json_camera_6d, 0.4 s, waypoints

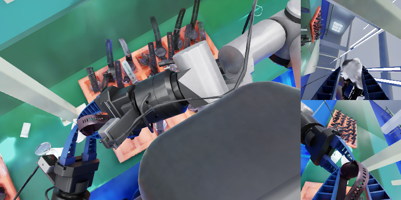R -142 59 579, -84 35 43, -50 -81 -32, 44. L -156 71 601, 20 -98 -3, -48 -7 -87, 43. Camera 897, 0 -22 -97
{"right": {"position": [-0.142, 0.059, 0.579], "rotation": [-0.234, 0.478, -0.847, -0.496, -0.808, -0.318], "gripper": 0.044}, "left": {"position": [-0.156, 0.071, 0.601], "rotation": [-0.854, -0.191, 0.484, -0.479, -0.073, -0.875], "gripper": 0.043}}

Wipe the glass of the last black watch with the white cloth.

{"right": {"position": [-0.140, 0.059, 0.581], "rotation": [-0.242, 0.477, -0.845, -0.500, -0.808, -0.312], "gripper": 0.000}, "left": {"position": [-0.176, 0.068, 0.566], "rotation": [-0.855, -0.196, 0.479, -0.477, -0.064, -0.877], "gripper": 0.000}}
